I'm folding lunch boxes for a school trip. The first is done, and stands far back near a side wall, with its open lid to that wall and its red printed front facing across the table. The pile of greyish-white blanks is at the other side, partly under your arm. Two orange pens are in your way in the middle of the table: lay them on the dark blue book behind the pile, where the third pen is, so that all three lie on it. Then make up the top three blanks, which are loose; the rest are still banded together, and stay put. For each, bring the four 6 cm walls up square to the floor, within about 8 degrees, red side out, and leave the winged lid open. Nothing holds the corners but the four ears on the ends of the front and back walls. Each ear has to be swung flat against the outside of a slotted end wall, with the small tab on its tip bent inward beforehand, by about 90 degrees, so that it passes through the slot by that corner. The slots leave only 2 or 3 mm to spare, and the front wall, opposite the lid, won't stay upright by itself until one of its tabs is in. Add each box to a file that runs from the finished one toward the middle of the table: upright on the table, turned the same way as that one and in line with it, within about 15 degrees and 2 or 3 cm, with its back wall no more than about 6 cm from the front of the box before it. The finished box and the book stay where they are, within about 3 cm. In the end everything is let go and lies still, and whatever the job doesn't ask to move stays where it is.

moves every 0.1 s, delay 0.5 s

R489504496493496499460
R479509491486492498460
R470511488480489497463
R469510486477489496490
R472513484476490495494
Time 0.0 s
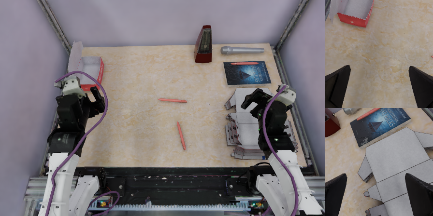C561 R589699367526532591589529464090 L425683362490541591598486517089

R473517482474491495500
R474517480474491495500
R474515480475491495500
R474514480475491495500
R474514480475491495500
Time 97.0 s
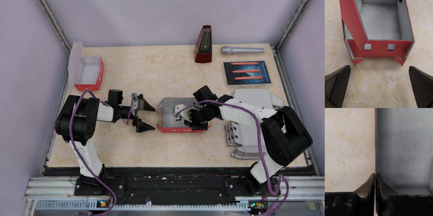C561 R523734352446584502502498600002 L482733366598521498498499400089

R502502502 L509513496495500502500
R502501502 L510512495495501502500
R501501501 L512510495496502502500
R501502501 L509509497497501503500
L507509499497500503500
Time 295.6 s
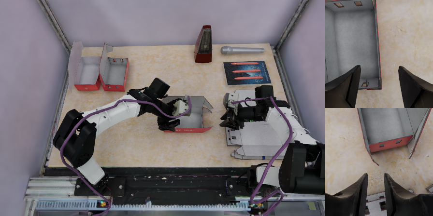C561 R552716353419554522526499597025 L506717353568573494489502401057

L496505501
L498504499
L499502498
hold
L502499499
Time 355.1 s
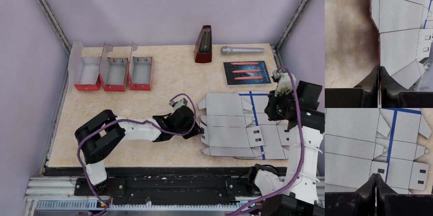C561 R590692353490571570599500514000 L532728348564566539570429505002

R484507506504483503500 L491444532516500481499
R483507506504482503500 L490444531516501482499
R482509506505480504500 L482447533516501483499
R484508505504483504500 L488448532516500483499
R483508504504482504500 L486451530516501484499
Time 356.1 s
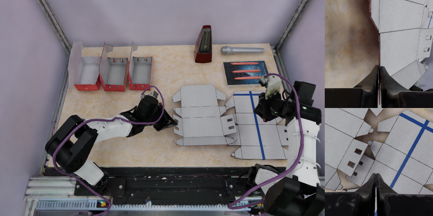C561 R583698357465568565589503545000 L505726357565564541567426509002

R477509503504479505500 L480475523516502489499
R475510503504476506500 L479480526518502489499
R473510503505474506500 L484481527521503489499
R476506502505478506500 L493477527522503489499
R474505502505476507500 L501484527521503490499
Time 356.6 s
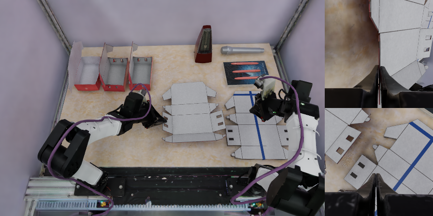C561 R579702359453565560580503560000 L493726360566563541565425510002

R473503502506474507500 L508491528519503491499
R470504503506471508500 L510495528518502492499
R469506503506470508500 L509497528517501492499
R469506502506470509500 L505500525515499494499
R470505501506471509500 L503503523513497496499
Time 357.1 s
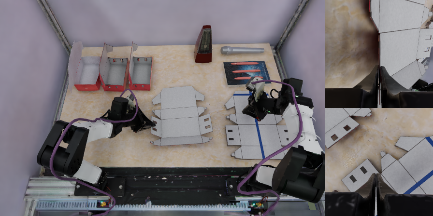C561 R574708361439564547564504577000 L481732359568562540563423512002

R471507500505473509500 L500501521510496498499
R472508498505474509500 L498499520508495499499
R474512497504478509500 L497497519507495500499
R476514497503480509500 L497498517506494500499
R480518496502486509500 L497498517506494501499
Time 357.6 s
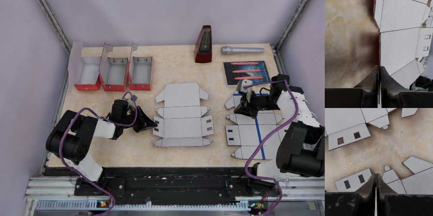C561 R567714364425560528536502593000 L483736361575553540557418502002

R483518497501490508500 L496498517505494501499
R486515497501494508500 L496498516505494501499
R488513497501497507500 L496498515504495501499
R488512495499498507500 L496497514503495501499
R489510494498499507500 L496497512503496501499
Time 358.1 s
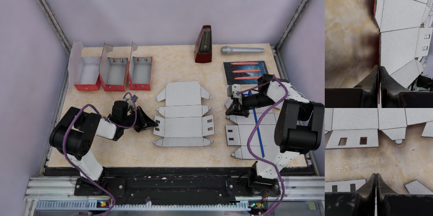C561 R560723365418557507508499600000 L484737361576550542556417498002

R489508494498499507500 L497497511503496501499
R489506493497500507500 L498498509503497501499
R489505492497500507500 L499498506
R489505492497500507500 L500498503
R489505492496500507500 L500498502
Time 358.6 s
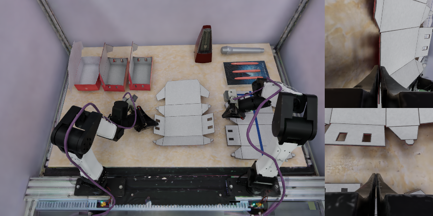C561 R559731366417556504502497600000 L484737363576549543555417497002

R489503492496500507500
R490500492495500507500
R490497491495500507500
R490496490495500507500
R490495490495500507500
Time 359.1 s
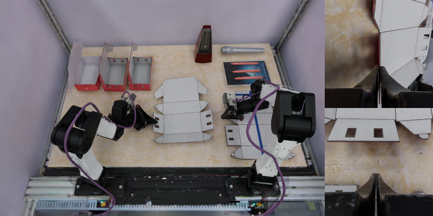C561 R558735367417556504501495600000 L483737365573549547556417499002

R490495490495500507500
R491496491495500506500
R493497491496500505500
R496498493497500503500
R498499496
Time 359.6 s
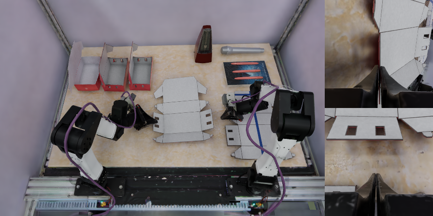C561 R558737367417556504501494600000 L483737365573549548556417499002

hold
hold
hold
hold
R499502501 L502498499500501505499
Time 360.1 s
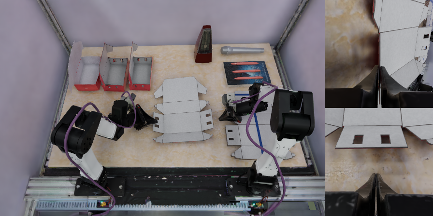C561 R556736365414551502502498600000 L483737366573549548556417498002

R497504500 L504496499500501509499
R495506499 L505495499500501514499
R495507500 L505496498500500514499
R498504503 L504498495499500510499
R500502506 L502500495498500505499
R501500506 L502501495
R501500505 L503501494
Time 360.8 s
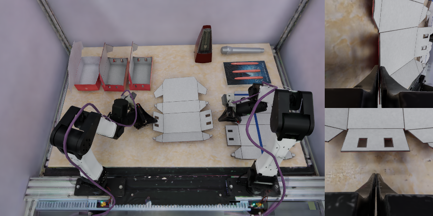C561 R555736364414550501501499600000 L483736367571551548560420497002

R501500504 L503501494
R501500504 L502501495
R501500503 L501501495
R501500503 L501501495
L501501495
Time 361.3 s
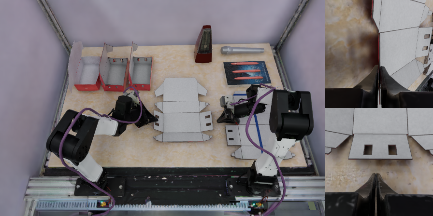C561 R554737363414551501500499600000 L484736367566557548567426496002

L501501495
L502501496
L502501496
L502501496
L501501496
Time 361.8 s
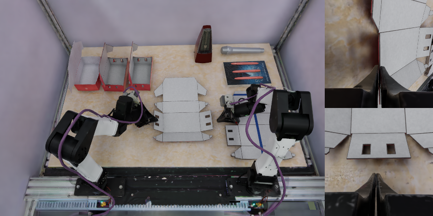C561 R554737364414551502501498600000 L484735367565558549568427497002

L502501496
L502501496
L501501496
L501501497
L501501497
L501501497
L501501498
L501501498
L501501498
L501501498
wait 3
R494504501 L501500499500500503499
R488508502500499500500 L502499499500500507499
R484508502 L503497500500499511499
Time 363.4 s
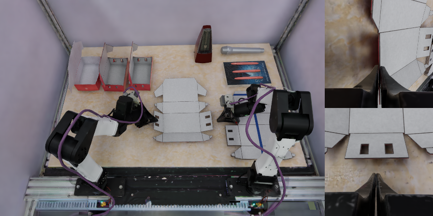C561 R554737364414551502502498600000 L484735366565559548568427497002

R482507501 L502495503501499514499
R487503500 L501495506501498515499
R490498501 L499496507501498516499
R490493502 L499497507501497516499
R489490502 L499497507501497516499
R487488502 L499497507501497516499
R487489501 L499497507501497515499
R487490501 L499498507501497515499
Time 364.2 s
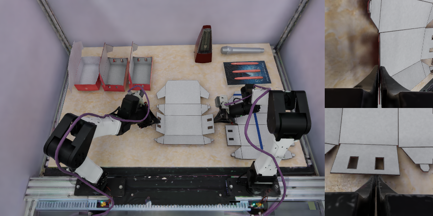C561 R550739364414551501500498600000 L486735364560565546575433496002

R487490501 L499498507501497515499
R487490501 L500498508501497515499
R486491501 L501498508501497515499
R486492501 L501499508501497515499
R486493501 L501499508501497515499
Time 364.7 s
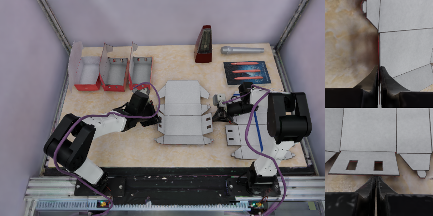C561 R547736365414552501501499600000 L488733364547575546586449496002

R486494502 L501499508501497514499
R486495502 L501499508501497513499
R489496502 L500500508501497510499
R490497502 L499500508501497510499
R490498502 L500500508501497510499
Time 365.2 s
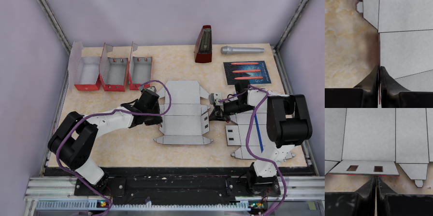C561 R542734364414551501500499600000 L489733364533582546593465495002

R490498502 L501500509501497509499
R490498502 L501500509502496511499
R491498503 L501500509502496512499
R494498503 L501500509502496509499
R495498503 L499500509502496505499
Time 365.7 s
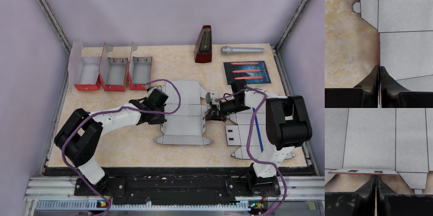C561 R539732364414551500501501600000 L490732364523585547597477494002

R497499504503500500500 L498501509501496502499
R497499504504500500500 L499500510501496501499
R497498504504500500500 L499500509501496501499
R497498504504500500500 L499500509501496501499
R498498503503499500500 L499500509502496500499
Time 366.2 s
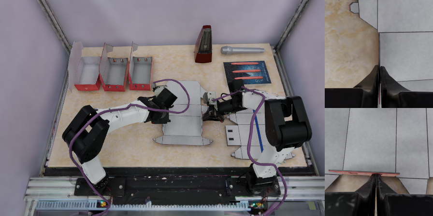C561 R536732364414551500501502600000 L492732364512588547599490493002

R498499502 L500500508502496500499
L500501506502497499499
L500501505501497499499
L500501503
L500501503
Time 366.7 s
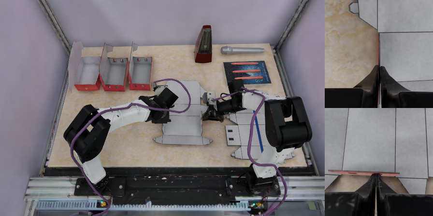C561 R536732364414551501501500600000 L492732364510588546599492493002

L500501503
L500501503
L500501503
L500501503
L500501503
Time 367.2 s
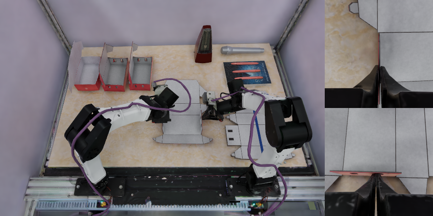C561 R536732365414551502501498600000 L492732365509588547600493495002

L500501503
L500501503
L500501503
R506487498500500500524 L500501503
R511475494500500500524 L500501503
R513469490502501499521 L500501503
R513466487506502498500 L500501503
R508475483511504495500 L500501502
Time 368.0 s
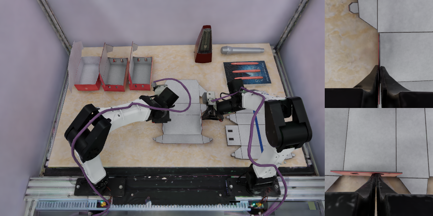C561 R536732365414551502501498600000 L492732365509588547600492495002

R504488478513506493500 L500501502
R501504473515508489500 L500501502
R497509478518510487500 L500501502
R495510485521512487500 L500501502
R496509491523515487500 L500501502
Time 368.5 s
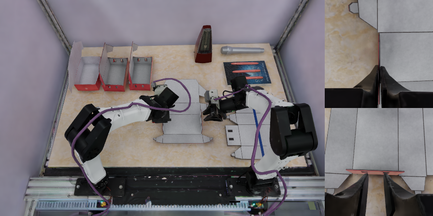C561 R537722362414551502499494600023 L492732365509588547600492497002

R497508494524517487500 L500501502
R498507496525518488500 L500501502
R499505498525520489500 L500501502
R500504499525521489500 L500501502
R501503500526523490500 L500501502
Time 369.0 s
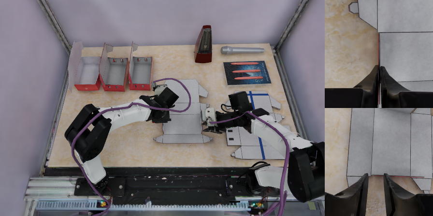C561 R534721348419557511497477597023 L492732365509588547600492497002

R502502501527524491500 L500501502
R504502503527525492500 L500501502
R505500504527526494500 L500501502
R505502509525526497500 L500501502
R506507511522525499500 L500501502
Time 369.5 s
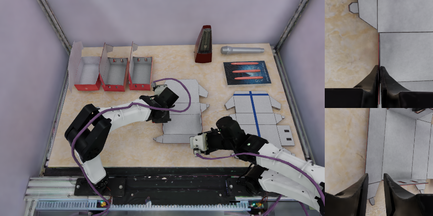C561 R527724335429563531493449586023 L492732365509588547600492497002

R509504516517522503500 L500501502
R507500518513519508500 L500501502
R504496518510516511500 L500501502
R501498515507513511500 L500501502
R502502512506511508500 L500501502
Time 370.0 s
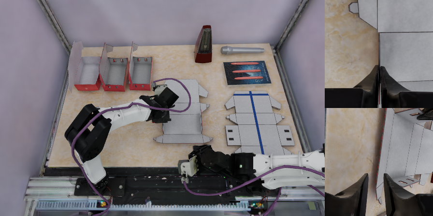C561 R523728326440562551487430570023 L492732365509588547600492497002

R502501511505510508500 L500501502
R502501510505510508500 L500501502
R503501510505509508500 L500501502
R504500510505509508500 L500501502
R504497510504509508500 L500501502
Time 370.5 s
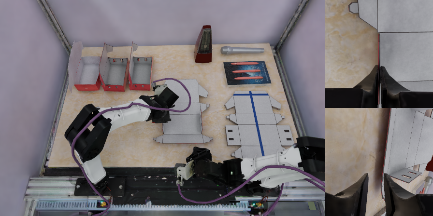C561 R524733327448559562490424564023 L492732365509588547600492497002

R504494510504509508500 L500501502
R504493510504509507500 L500501502
R505494510504509506500 L500501502
R506494510504509506500 L500501502
R506495509504508505500 L500501502
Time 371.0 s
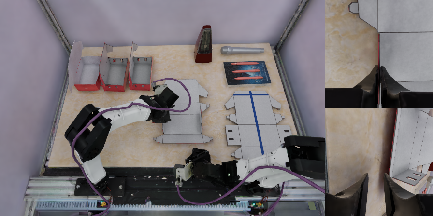C561 R524737327448558563491423563023 L492732365509588547600492497002

R505495507503506504500 L500501502
R503496505502504503500 L500501502
R501497503501502502500 L500501502
R501499502 L500501502
L500501502
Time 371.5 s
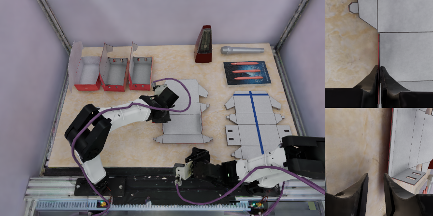C561 R524736328448555566496422562023 L492732365509588547600492497002

L500501502
L500501502
R500502505 L500501502
R500503511500498499500 L500501502
R499504515500497499500 L500501502
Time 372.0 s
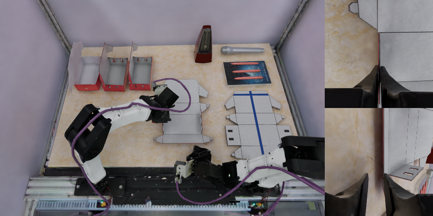C561 R525735330449551569502420560023 L492732365509588547600492497002

R496505515500494499500 L500501502
R493507514500493499500 L500501502
R491507513500492499500 L500501502
R489505508500492500500 L500501502
R488501507500492501500 L500501502
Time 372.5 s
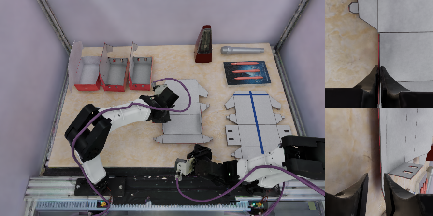C561 R526735332451551571504420560023 L492732365509588547600492497002

R488498507500493502500 L500501502
R490498508499494501500 L500501502
R490500505499494500500 L500501502
R489500504499493500500 L500501502
R488499505500494500500 L500501502
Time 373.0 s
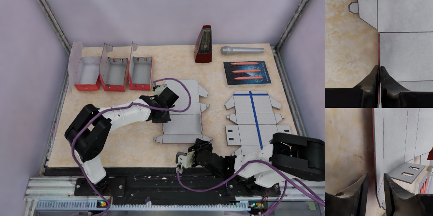C561 R528738339453552571502420560023 L492732365509588547600492497002

R488498507500494501500 L500501502
R488497506500495501500 L500501502
R487496504500494502500 L500501502
R486495502500494502500 L500501502
R486495501500495502500 L500501502
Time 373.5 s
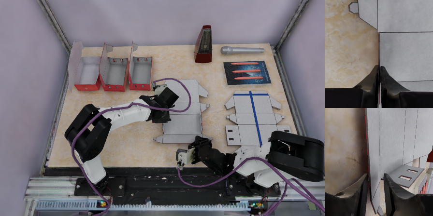C561 R528738342452552570502420560023 L492732365509588547600492497002

R486495501500495502500 L500501502
R486495500500496502500 L500501502
R486495501500496502500 L500501502
R488495501501496502500 L500501502
R491496500501497502500 L500501502
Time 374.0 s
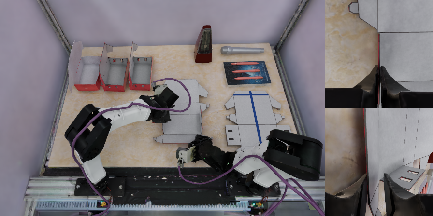C561 R528739344452553570501421561023 L492732365509588547600492497002

R495497500 L500501502
R497497500 L500501502
R499498500 L500501502
R499498500 L500501502
R499498501 L500501502
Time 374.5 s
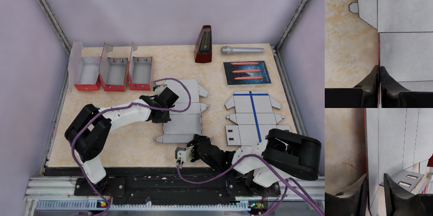C561 R526738344450553568500421561023 L492732365509588547600492497002

R500498501 L500501502
L500501502
R499499500500500500476 L500501502501501500523
R499499500500500500476 L500501502501501500523
R500499500500500500485 L500500502501501500520
R503503499 L501493503
R504503499 L502490504503501497500
R503503498 L502490504503501497500
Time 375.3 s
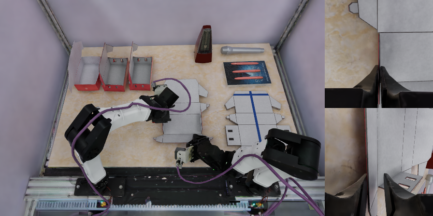C561 R525738344448552568500420561019 L492732365508588547600492497003

R503503498 L502490504503501497500
R503503498 L504489503503501497500
R504504499 L504490503503501497500
R503504499 L504493502
R503504498 L502498501
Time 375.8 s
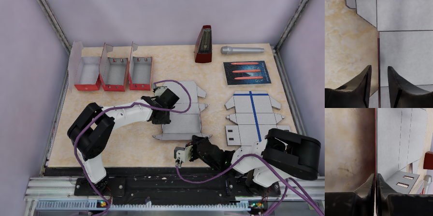C561 R524737345447551568500420560002 L491735365506589545600495497024

R503504498
R503504498 L500502499
R503504499 L500502498
R503504499 L500502498
R502503499 L500502499
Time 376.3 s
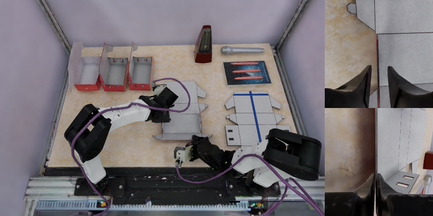C561 R524737345447551568500420560002 L491732366509587548600492497024

R502503499 L501502499
R501502499 L501502499
R501502499 L501502499
hold
hold
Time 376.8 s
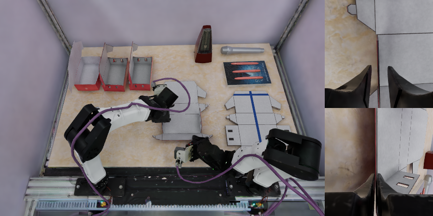C561 R524737344448551568500420560002 L491732366509587548600492496024

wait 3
L500488499499500500540
L500474499499500500540
L500460499499500500540
L502448501500500499527
R503498499492500500498 L502455506500501491523
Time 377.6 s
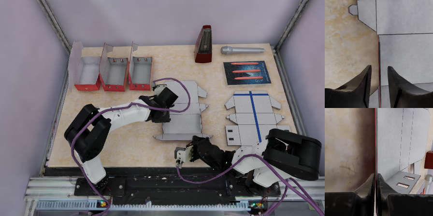C561 R525737344448551568500420560002 L491732366509587548600492496024

R506496498485500500498 L500469509498502485511
R507493497479500501498 L498483512495503479500
R507493496476499500498 L499491516495503477500
R506497493473498499498 L505493516495505474500
R507500490471497499498 L511490516497507472500
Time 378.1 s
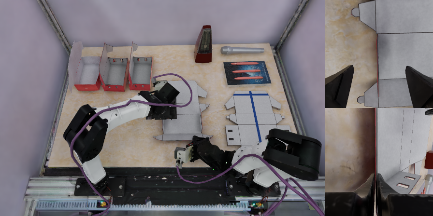C561 R525738344448552568499421561002 L492724367509588548600492496084

R507501488470497499498 L514486518498507470500
R507500486470496500498 L514485519499507470500
R508500485470496500498 L513486519499508470500
R508501485470495500498 L514489518499508471500
R508502485470495500498 L513494517498508473500
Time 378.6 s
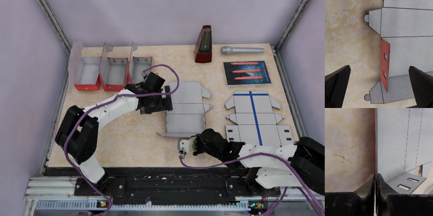C561 R529735345449565556502436577002 L489721372527587541596471500089

R508502484470495500498 L513500516497508474500
R508502484471494500498 L512504516497507476500
R508501483471494501498 L511504517497506476500
R505499484479494501498 L509508517498505480500
R502498485486494502498 L509510516499504483500
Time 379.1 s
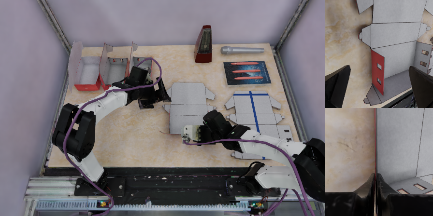C561 R532734345449580533505464593002 L490719380554575538582442499089

R500497485492494501498 L507508512500504487500
R499497489495495501498 L506507509501503490500
R498496493497495501498 L505505508501503493500
R498496495498496501498 L503506507501502494500
R497496498499496502498 L502507506500502496500
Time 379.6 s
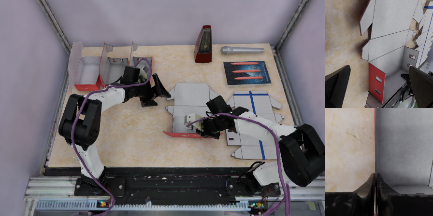C561 R536735345449586510506492600002 L492723386570564533568426499089

R496497500500497502498 L501506507500501496500
R496497502 L501505507500501496500
R497497502 L501505508501501496500
R498498503 L502503507501501496500
R498498503 L502500506501501496500
